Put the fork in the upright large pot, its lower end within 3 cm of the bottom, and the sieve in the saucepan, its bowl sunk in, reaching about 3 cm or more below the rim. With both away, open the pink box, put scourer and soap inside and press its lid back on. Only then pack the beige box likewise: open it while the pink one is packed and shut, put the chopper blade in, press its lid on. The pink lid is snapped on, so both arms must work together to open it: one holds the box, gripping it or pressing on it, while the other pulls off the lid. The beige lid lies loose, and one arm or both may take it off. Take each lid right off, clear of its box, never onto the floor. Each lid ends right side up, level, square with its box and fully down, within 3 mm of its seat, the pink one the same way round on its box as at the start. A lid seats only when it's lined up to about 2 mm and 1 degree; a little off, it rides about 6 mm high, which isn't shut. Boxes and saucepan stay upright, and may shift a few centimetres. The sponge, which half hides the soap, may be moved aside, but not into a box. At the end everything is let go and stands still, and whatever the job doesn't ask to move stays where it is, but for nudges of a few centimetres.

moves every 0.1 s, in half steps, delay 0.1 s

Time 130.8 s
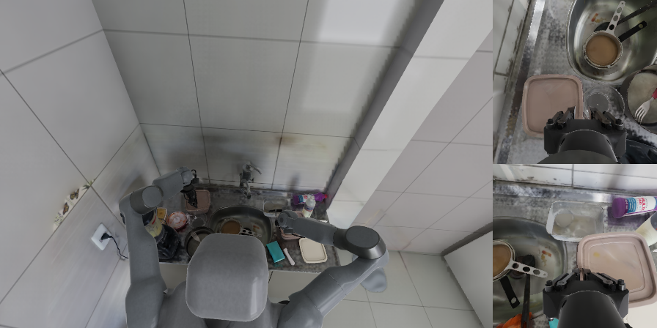C546 R552787401506590542600494500009e599665316 L425780430514599501516498401030e398662357

R498520501
R498514501
R498510501
R500510500
R499510498
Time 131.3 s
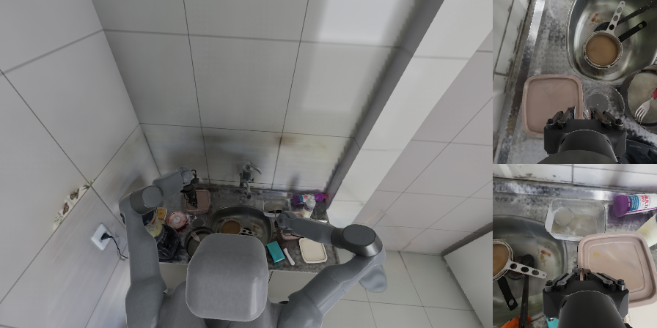C546 R552791402506590542600494500009e598666318 L425780430514599501516498401030e398662357

R498510497496500501492
R499508496491500505492
R499508496489500509492
R499506496492500506492
R499504496
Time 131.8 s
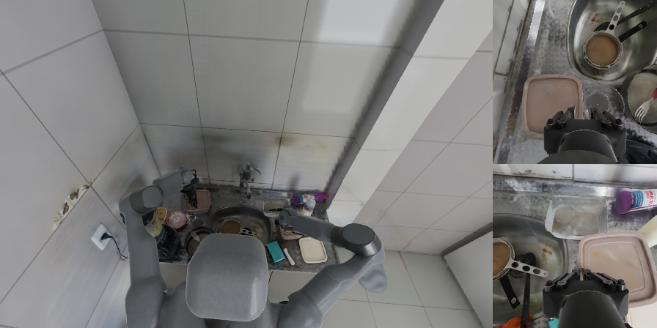C546 R552791402503592538600497500009e597666319 L425780430514599501516498401030e398662357

R499502496
R499500496
R499502496498500501516
R499502496500500500516
R500500497500500500513e496492501
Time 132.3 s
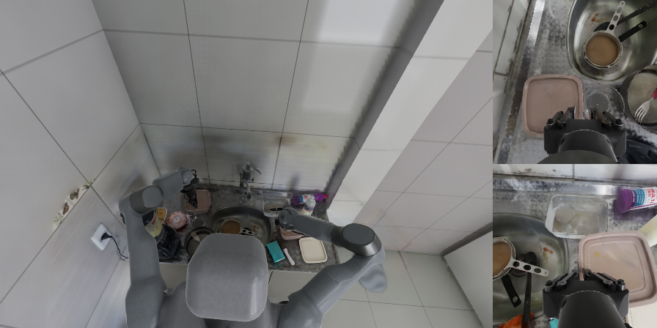C546 R551791402502593537600498500015e597666319 L425780430514599501516498401030e398662357

Re496492501
hold
hold
hold
R498488501
R500476500
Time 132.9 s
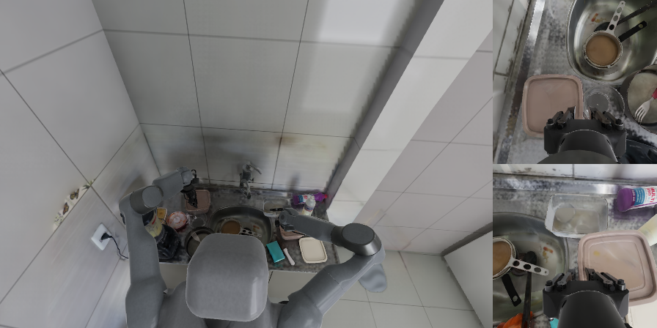C546 R551791401502593537600498500023e597665319 L425780430514599501516498401030e398662357

R498468501
R500472503
R501472502
R500470500
R498466501e494472489
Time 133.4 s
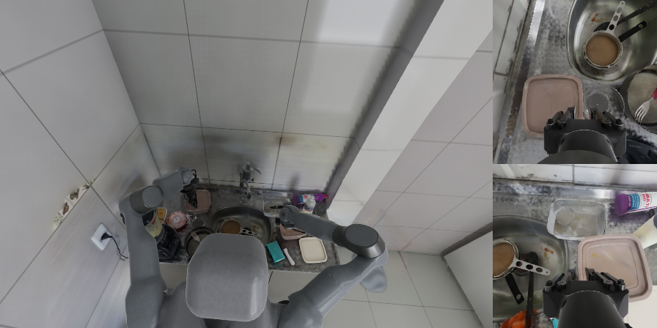C546 R552785401503593537600497500023e597662317 L425780430514599501516498401030e398662357

R500476503e491474495
R501490502
hold
hold
hold
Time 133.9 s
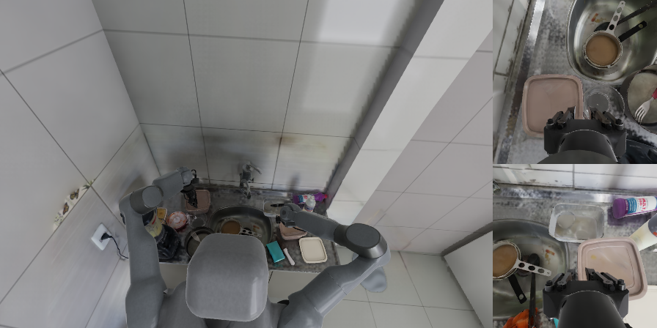C546 R551781402502593537600497500023e597659315 L425780430514599501516498401030e398662357

hold
L498522504
L498542507
L498546504
L502538503
L504528505
L504526502
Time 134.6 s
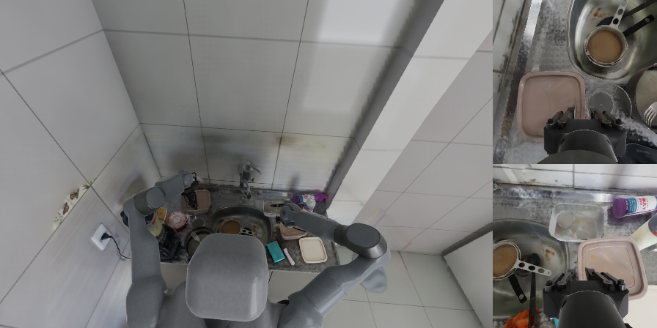C546 R551781402502593537600498500023e596659315 L424789431514599501516498401030e398667359

L504514502500500500470
L504506499500500500470e493508501
L504500502502500499481e492504499
L502502499499500498490
L500502497499500498490
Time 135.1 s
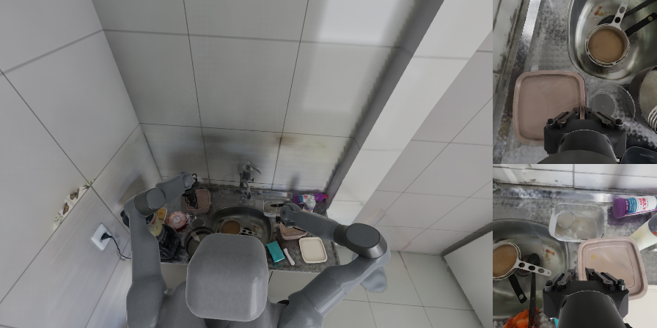C546 R551781402502593537600498500023e596659315 L425791432514599501516499401011e398670359

L502502499500500500490
hold
hold
L502480499
L503460500
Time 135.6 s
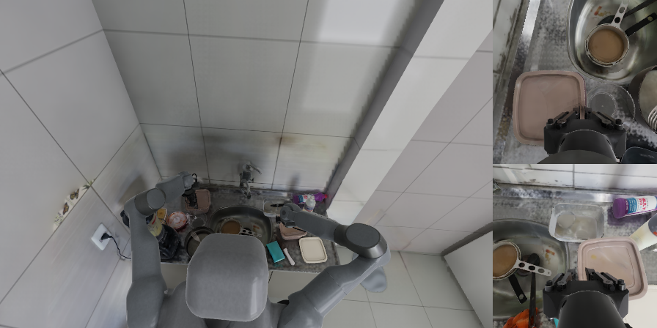C546 R551781402502593537600498500023e596659315 L425791431514599501516498401011e398669359

L527460505502502499490
L551472503503504500490
L573488499500508500490
L578494502500510500490e526512510
L572498504500508500490e521518511
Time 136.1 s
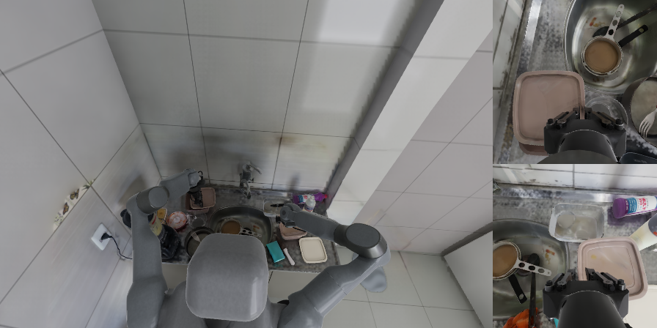C546 R551781402502593537600498500023e596659315 L435785431514599500512499401011e403666360

L572502501499506498490
L574500503500508500490
L571502503500508500490
L572502501500506500490e526522510
L571502503502506499490e523528510
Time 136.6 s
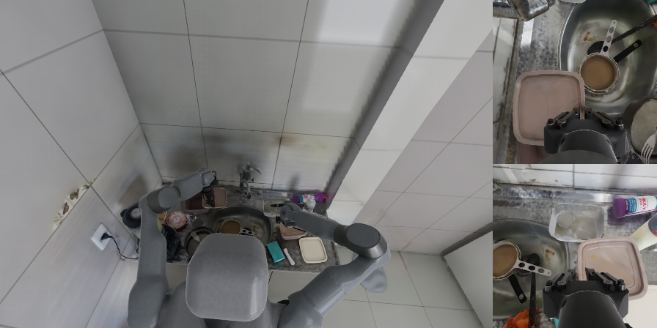C546 R551781402502593537600498500023e596659315 L453785431514599499505498400011e411670362

L575502502500508497490
L556528507504506502490
L536554513508502504490
L521558507505502503490e507550509
L512560509507502502490e499552508
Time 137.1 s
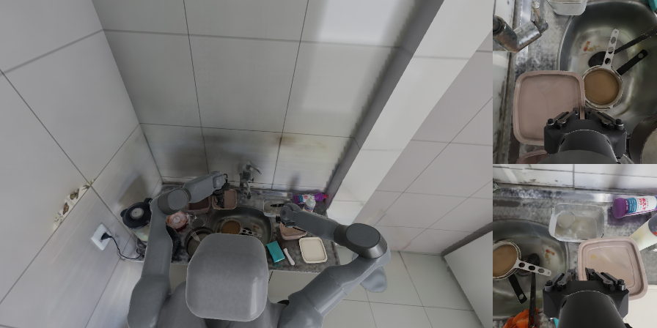C546 R551781402502593537600498500023e596659315 L467792432513599501500501400011e418677365

L507566512508498501490
L495564509508498504490
L497552505505500503490
L499542506504500502490e497540502
L498534504e493538501
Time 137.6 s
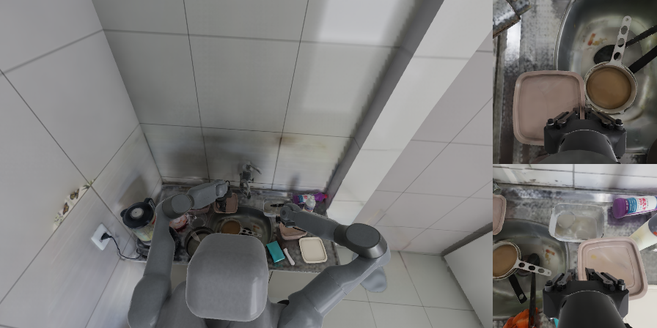C546 R551781402502593537600498500023e596659315 L468806434510599507499507400011e419687366

L500528503
L497514505500498500518
L497504505501500502518
L500500500501500502515
L500500500
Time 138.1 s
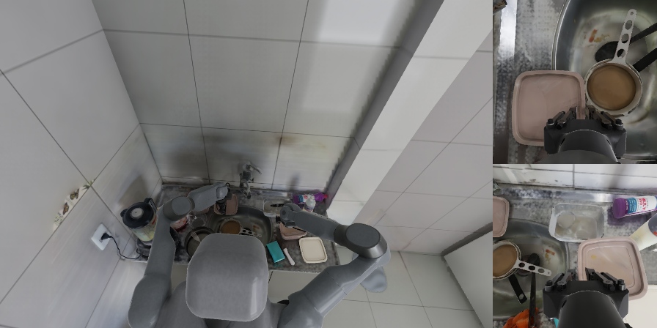C546 R551781402502593537600498500023e596659315 L468811434510599508500508400025e419693366

hold
hold
hold
L496472501
L492444499
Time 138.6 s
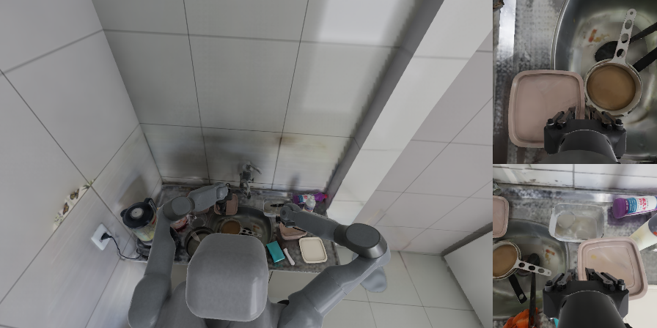C546 R551781402502593537600498500023e596659315 L468810434510599508500508400027e418691366

L489410499
L487392493
L474394490500490497500e438436483
L459406487501478494500e426446477
L449444484499470493500
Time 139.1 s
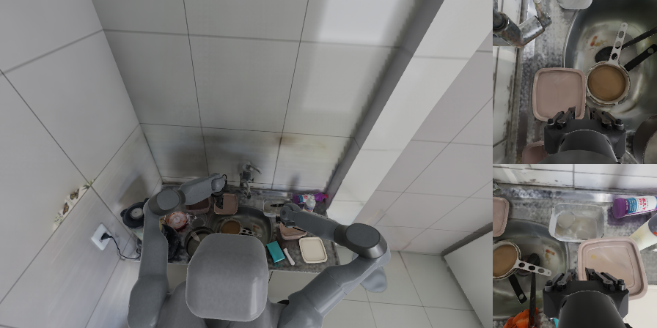C546 R551781402502593537600498500023e596659315 L463788433510599509506509401027e409677364

L449470484501466494500
L447494481499464496500
L449500484499464496500e475460481
L448504485499464496500
L437504488500464497500
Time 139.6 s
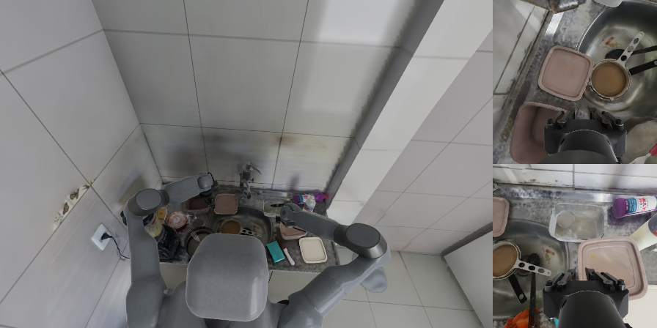C546 R551781402502593537600498500023e596659315 L450782430512598513538507408027e395669358

L438506485500462497500
L438506485500462497500e488462481
L441506483500464497500
L438506485500464497500
L442508485499462496500e476482483
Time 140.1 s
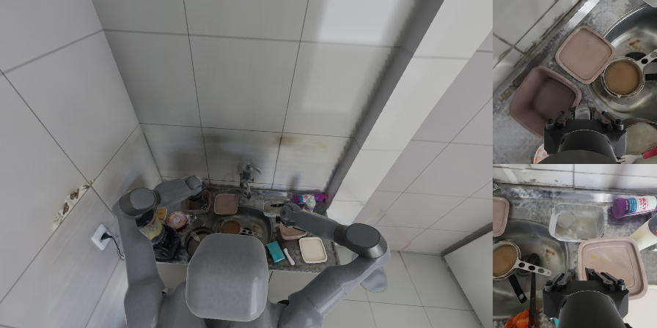C546 R551781402502593537600498500023e596659315 L436783428510598518567506426027e391661354

L443506486499462496500e479482483
L443504486499464496500
L443506486501462494500
L445506485501462494500
L450506486499466496500e497476487
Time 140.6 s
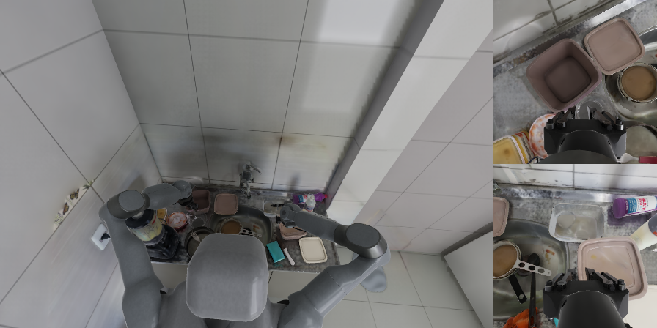C546 R551781402502593537600498500023e596659315 L421785426508597521589502454027e384659349

L468502492500480497500e522468495
L471500495500484500500
L471502492500482497500
L472504494502482499500e510484497
L479502493499486498500e523478500
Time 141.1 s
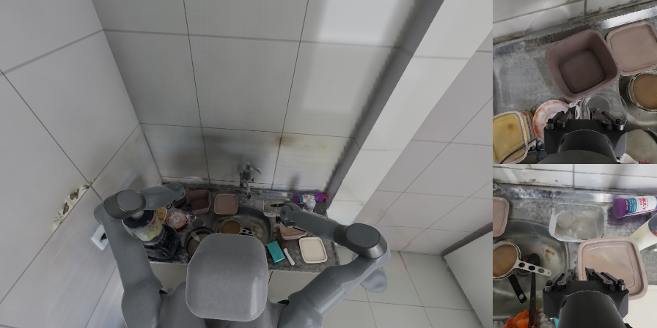C546 R551781402502593537600498500023e596659315 L413786424507597523596500473027e384655347

L483500495500492500500
L483500498502490499500
L485502494499488498500e513488500
L483502495499490498500e517488502
L484500500500492500500
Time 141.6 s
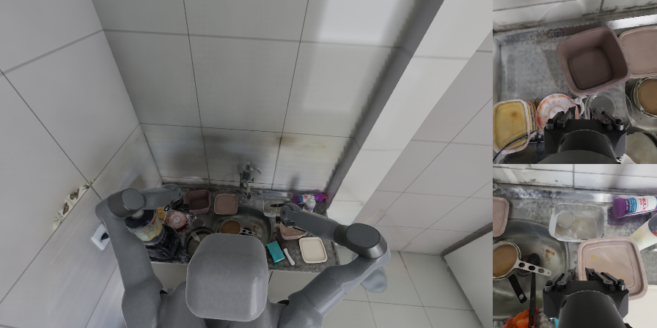C546 R551781402502593537600498500023e596659315 L409786423506597523598498483027e387652347

L490500500502494499500
hold
hold
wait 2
L499522506
L501540512503498500500
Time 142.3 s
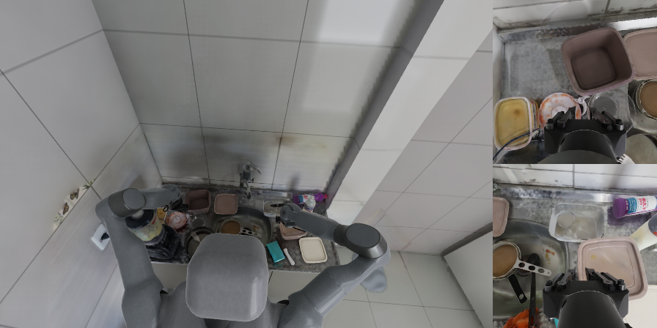C546 R551781402502593537600498500023e596659315 L407787423505597524599498486027e387652347

L501538507
L504528505
L503526510
L505520506
L504516505
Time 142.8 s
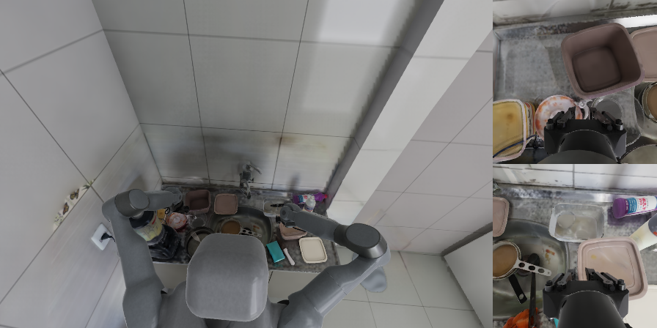C546 R551781402502593537600498500023e596659315 L407794425505597525599498487027e388657351

L505516506
L504520505
L504512502
L504510502
L504514505
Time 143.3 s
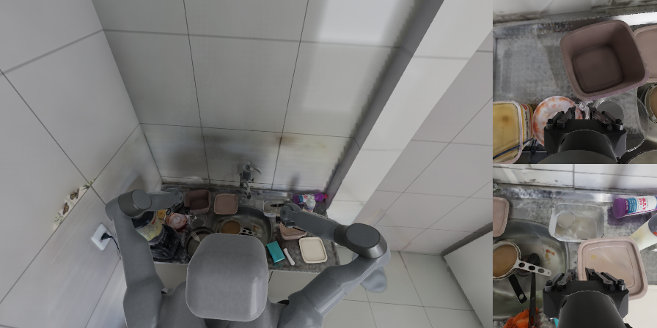C546 R551781402502593537600498500023e596659315 L407797426505597525599498487027e389660352

L504518505
L504514505
L504508502501502502473
L503504500500502500473
L503502498500502500483
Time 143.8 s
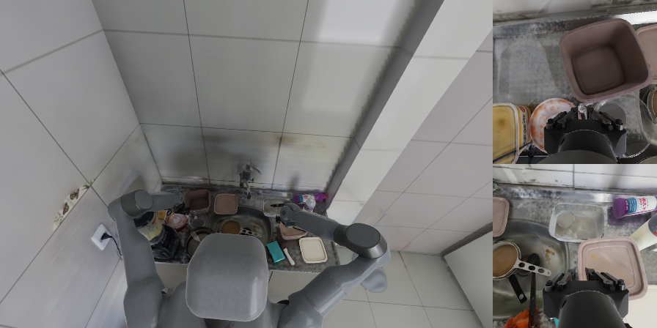C546 R551781402502593537600498500023e596659315 L407800427505597525599499487018e390662354

L503502498500500500483
L502502499500500500483
hold
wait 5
L498488494
L497476490
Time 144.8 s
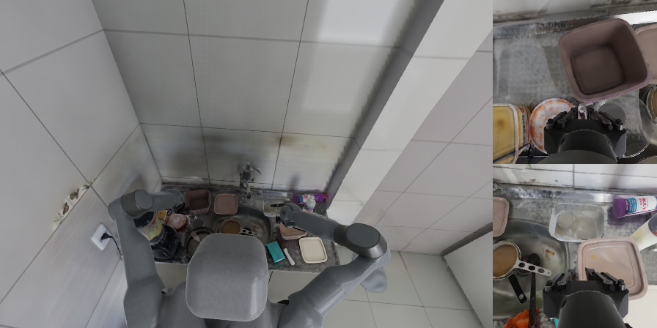C546 R551781402502593537600498500023e596659315 L407800427505597525599499486018e390661353

L494456482494500502490
L490444480491500502490
L490438485493500501490
L491438482493500501490
L493426495
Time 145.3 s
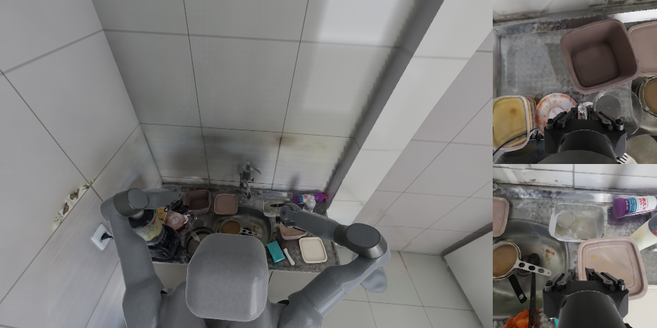C546 R551781402502593537600498500023e596659315 L406789421504598519599498486018e389654349

L501414512498500501490e521450478
L517436540e540470499
L527462563506500501490
L530478568507498499490
L534486565507498499490
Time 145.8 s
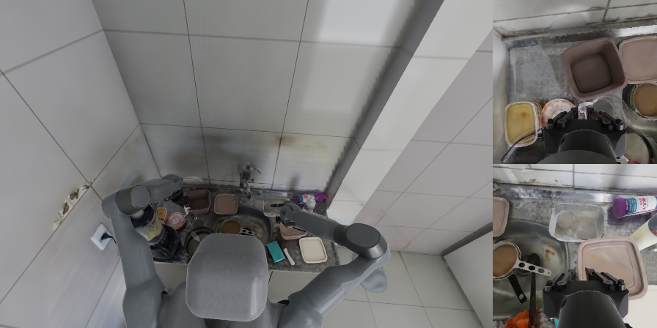C546 R551781402502593537600498500023e596659315 L409776428504598518599498486018e395648348

L534492570506500501490e574514533
L534496570506500501490e591516535
L513494549505500503490
L512506544506500501490
L522520554
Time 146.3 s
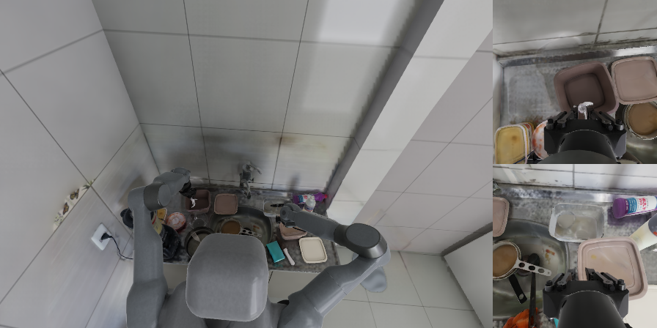C546 R551781402502593537600498500023e596659315 L417775442504597522599499486018e410652355

L534526560504500499490e573550531
L513540543507502505490e519550524
L498558520e468550518
L501572504
L504542505
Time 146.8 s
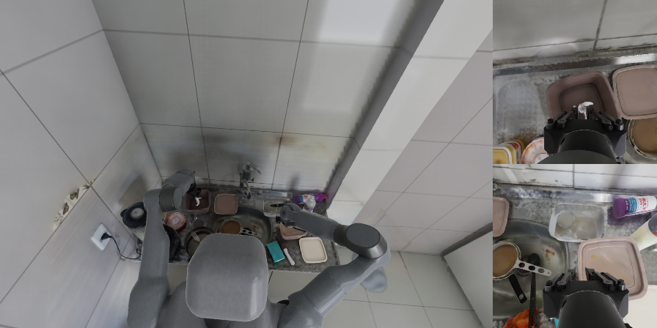C546 R551781402502593537600498500023e596659315 L422786451504597525599499486018e416664361

L501532504e467532506
L499536508e454540506
L503544500
L504536502
L501512507502498499517
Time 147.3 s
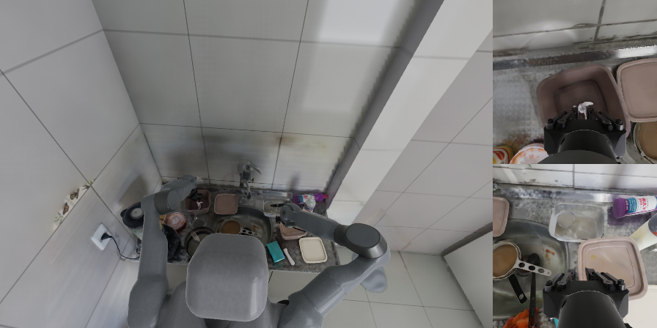C546 R551781402502593537600498500023e596659315 L422798450505597524599499486018e411673363

L499500506500498500517e482510499
L500498503500500500514e482506499
L500498503
hold
hold
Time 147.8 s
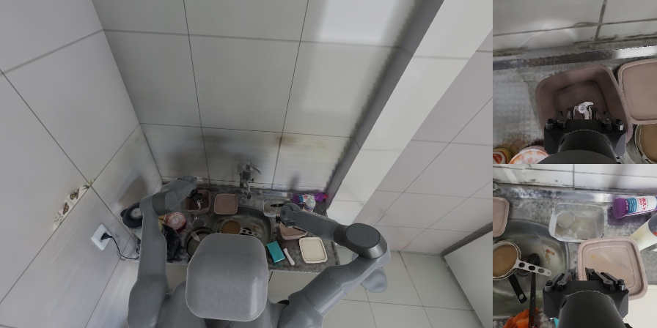C546 R551781402502593537600498500023e596659315 L422799451505597525599499486033e409674363

hold
L505470496
L510442490
L527422486501510502500
L541422478500522503500e501432479
L553450476498532504500e510456487
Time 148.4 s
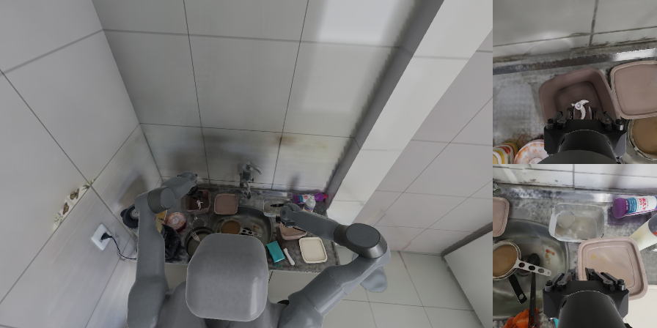C546 R551781402502593537600498500023e596659315 L425788449505597525598500481033e408666361

L556476481497536502500
L554496481497538502500
L546496487499538506500
L547496488499538506500
L551496488498540504500
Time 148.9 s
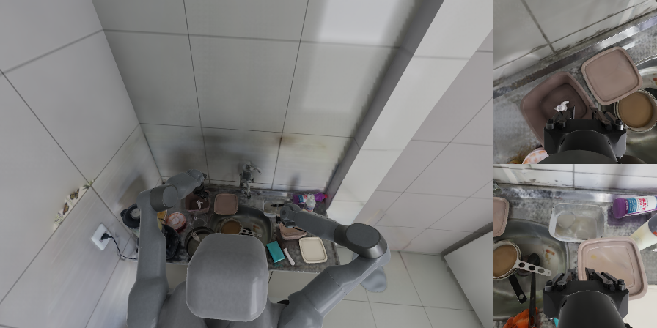C546 R551781402502593537600498500023e596659315 L438783444510597521587502450033e413661360

L550496489498538504500
L548496493501538504500
L548498490501538504500
L547500488498538504500
L545504490498538504500
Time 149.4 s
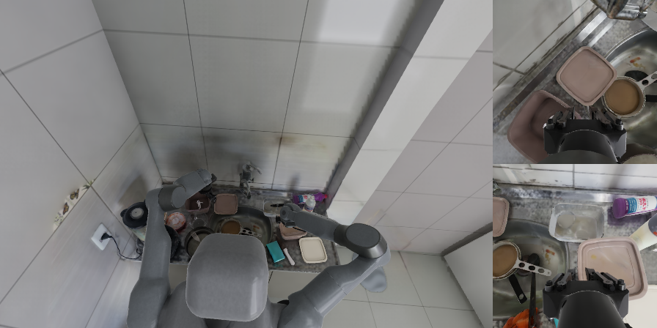C546 R551781402502593537600498500023e596659315 L451782440513598515564504423033e421661360

L542510492501538504500e512516506
L540520489500538503500e502524509
L544526488498538501500
L538536490498538501500
L535540490500538500500e500542513
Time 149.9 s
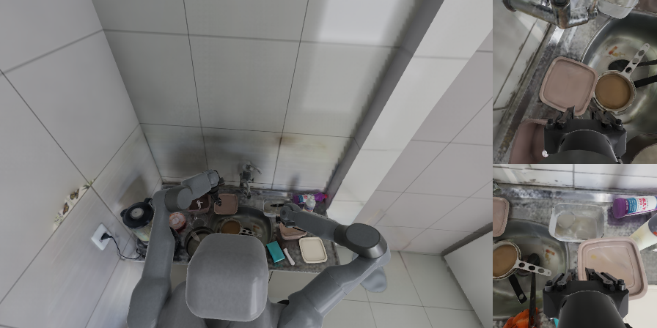C546 R551781402502593537600498500023e596659315 L462786437515598510533505406033e425665362

L515528496501522502500e480534510
L516524495499514498500
L518524496499518498500
L515528496500518500500
L510522497501514502500e483532508
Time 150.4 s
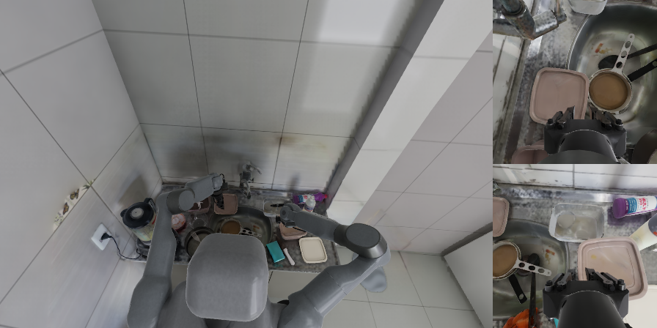C546 R551781402502593537600498500023e596659315 L466794436516598507513505401033e425672364

L506516498500512500500e475530507
L512514496498508497500
L509514498500508500500
L509514498500510500500e490522503
L509516498500510500500e484526505
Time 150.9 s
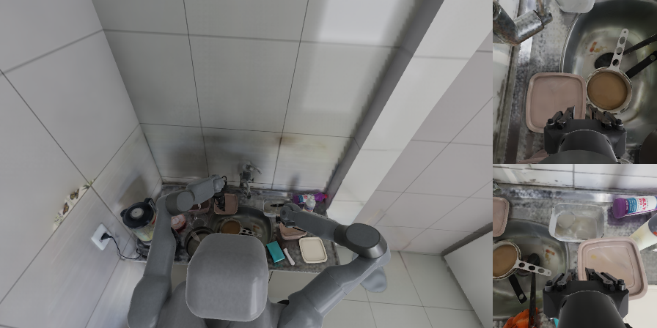C546 R551781402502593537600498500023e596659315 L468797435516599505503505400033e423677365

L507512499
L503506500
hold
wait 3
L499520498501502502500
L497540500
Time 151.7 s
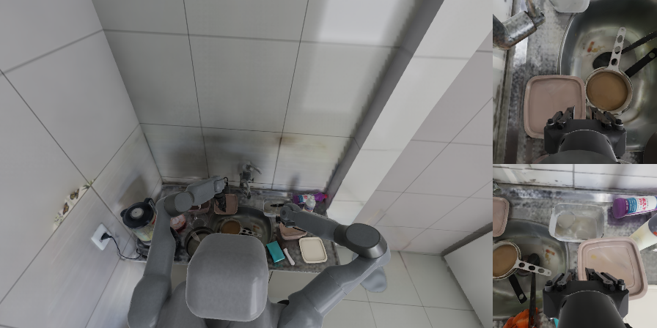C546 R551781402502593537600498500023e596659315 L469800435517598505500505400033e421681366

L498546497
L499538498503500500500e485538504
L501528502e481536502
L505526496
L504514499500500500467
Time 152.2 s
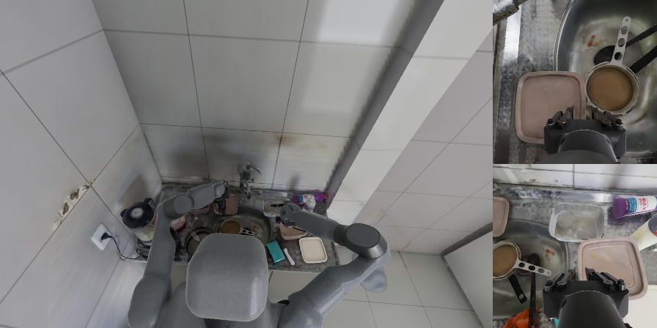C546 R551781402502593537600498500023e596659315 L468809434516599506499506400033e420688366

L502504503500500500467
L504498502500500500478
L503500500500500500490
L503500500500502500491
L504500499500502500491
hold
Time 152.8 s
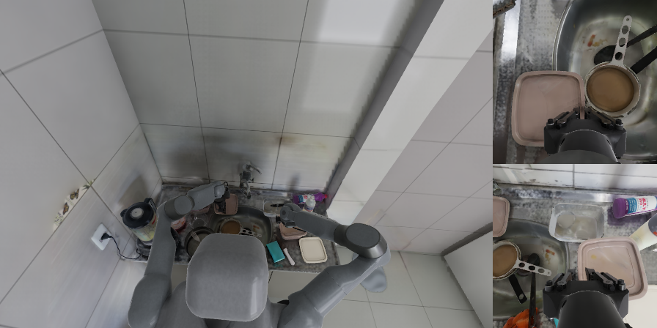C546 R551781402502593537600498500023e596659315 L468810435516598506499506400010e420690366

hold
L502480499
L504458499
L504430489498500501491e469462496
L501418476494498502491e461454493
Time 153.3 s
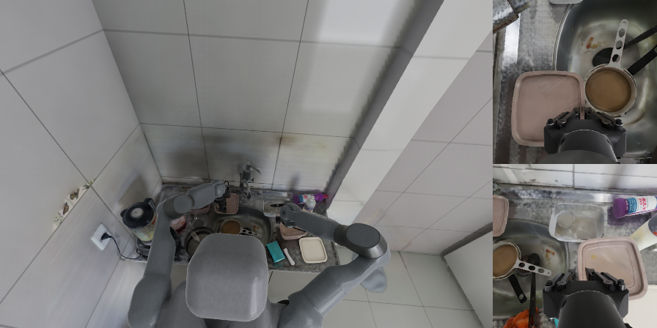C546 R551781402502593537600498500023e596659315 L469805433515599505498505400010e419686366

L500404462490498500491
L493396455490498500491
L462430471494492499491
L439472484497490500491
L423494487497488500491
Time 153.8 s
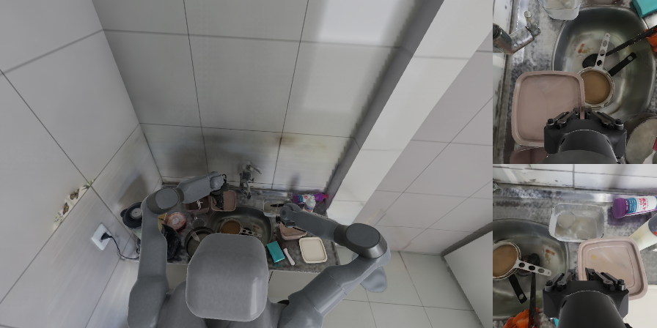C546 R551781402502593537600498500023e596659315 L464786426514599499502499400010e409673363

L451494493500492500491
L453494496500492500491
L451496493500492500491
L440498499500490500491
L456498496500492500491
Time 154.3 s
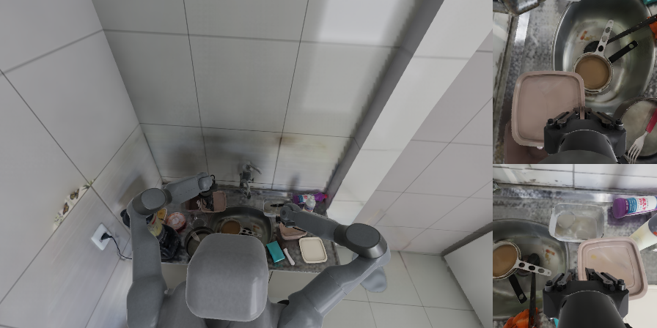C546 R551781402502593537600498500023e596659315 L450785424514599500511498401010e398670360

L469498496
L473496498500496500491
L477496500500496500491
L480496500e501482494
L482498499502496499491e503480495
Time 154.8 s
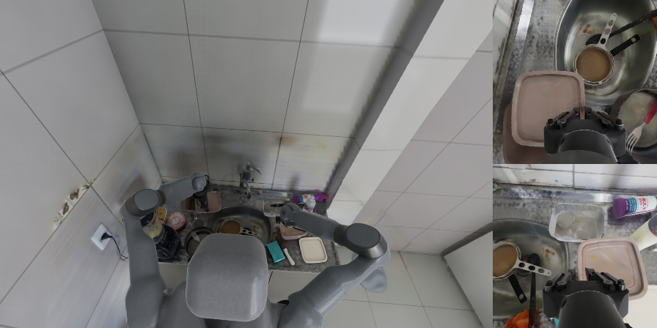C546 R551781402502593537600498500023e596659315 L443785423514599500515498401010e394669358

L481496502
L484498500
L484498500500496500491
L487498500
L493496501e507488499
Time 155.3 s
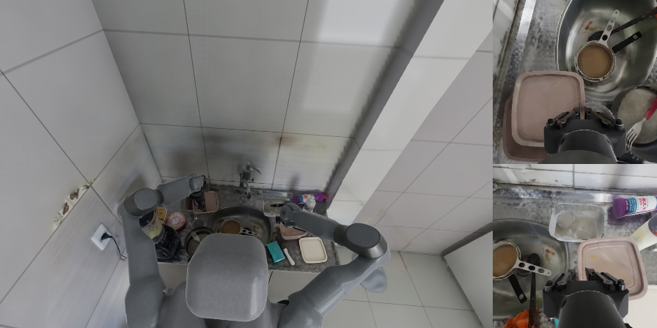C546 R551781402502593537600498500023e596659315 L439785423514599501517498401010e393667357

L498496501e509488498
L500496503
hold
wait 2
L483498511500500497491
L465500520498502494491
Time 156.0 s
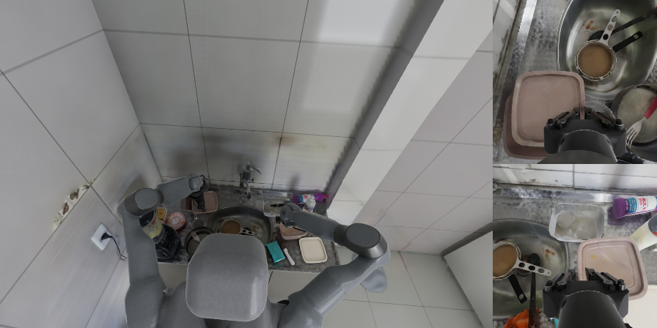C546 R551781402502593537600498500023e596659315 L438785423515599501517498402010e394666357

L445502531498500494491
L440506534498498494491
L448506531
L453510527498498497491
L473516514
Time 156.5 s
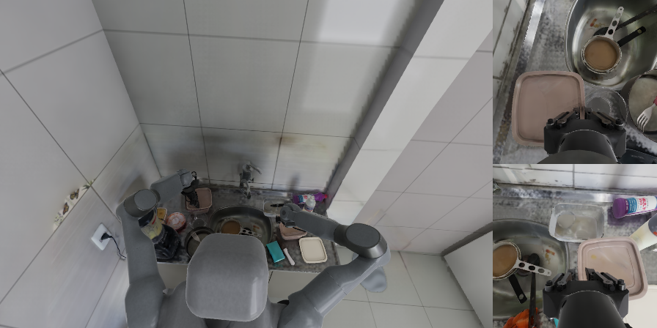C546 R551781402502593537600498500023e596659315 L427785430520598499516495401010e391670357

L483524508
L497522500
L499516498
L500512500
L500512500
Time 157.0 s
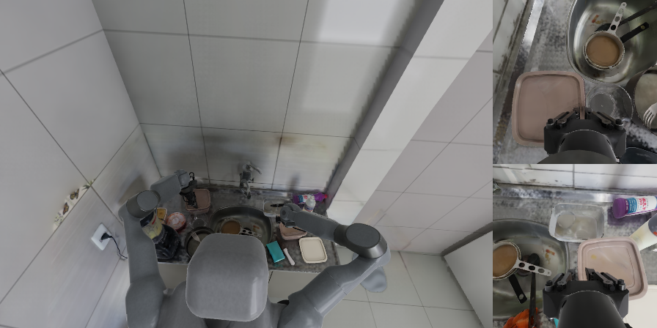C546 R551781402502593537600498500023e596659315 L425789431520598498517495402010e391674358

L500512500
L502512499
L503508500
L502504499
L502500499e492506499
